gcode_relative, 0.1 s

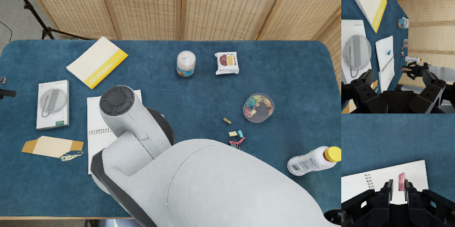R 423 111 91, 2 1 -100, -100 -2 -2, 19. L 551 536 158, 7 -96 -26, 2 -26 97, 85. Camera 234 -14 824, 37 3 -93, 7 -100 -1

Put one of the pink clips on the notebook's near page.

T1 G91 G1 X-3.1 Y12.8 Z-3.2 A-0.2 B0.1 C-0.7 S0.2
T2 G91 G1 X0.0 Y0.0 Z0.0 A0.0 B0.0 C0.0 S84.8
